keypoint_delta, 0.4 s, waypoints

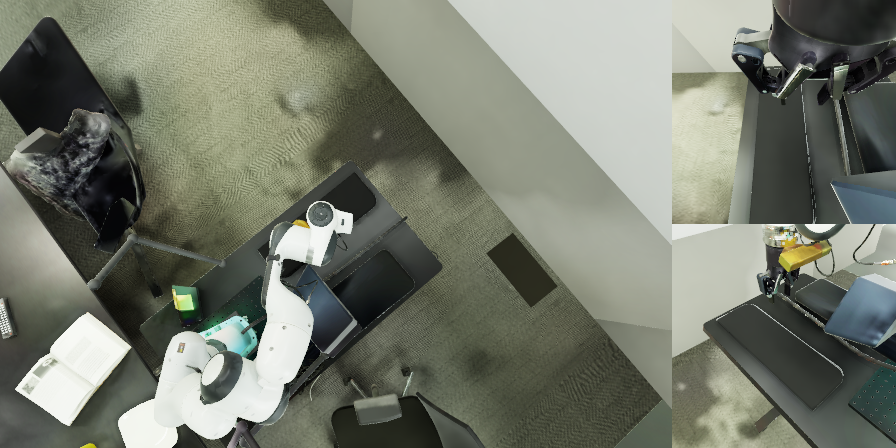R -24 1260 160, 3 100 2, 60 0 -80, 56. Camera 1442, 1 99 13, 100 -1 0

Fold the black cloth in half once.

R498498493491500494494501496
